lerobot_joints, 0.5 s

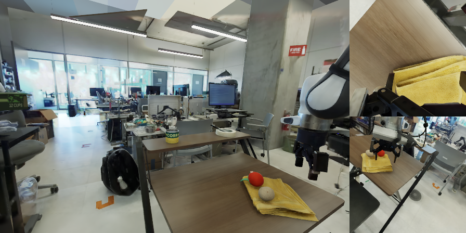R joints -9 28 -3 -131 -1 159 -59, 507 -114 96, -2 -2 -100, -74 67 0, 89. Camera 266 513 372, 90 -39 -17, -39 -92 3
{"j1.pos": -9.4, "j2.pos": 28.0, "j3.pos": -3.0, "j4.pos": -131.0, "j5.pos": -0.5, "j6.pos": 159.0, "j7.pos": -59.2, "grip.pos": 100}

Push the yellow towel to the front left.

{"j1.pos": -12.4, "j2.pos": 32.2, "j3.pos": -1.0, "j4.pos": -131.3, "j5.pos": 1.2, "j6.pos": 164.4, "j7.pos": -62.1, "grip.pos": 100}
